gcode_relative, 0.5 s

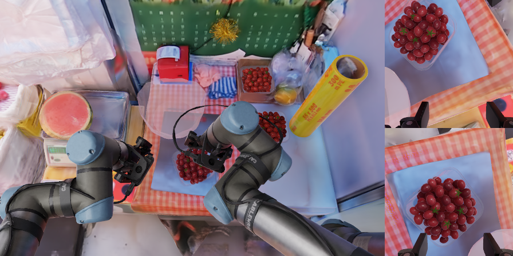R 388 -43 161, 8 27 -96, 31 91 28, 68. L 353 138 152, 18 -27 -95, -82 49 -29, 68. Camera 76 -8 979, 44 -1 -90, 0 -100 1

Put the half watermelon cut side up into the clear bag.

T1 G91 G1 X-9.1 Y19.0 Z20.2 A-1.1 B-6.9 C14.4 S68.0
T2 G91 G1 X-0.6 Y19.0 Z18.7 A5.4 B-4.9 C-15.0 S68.0
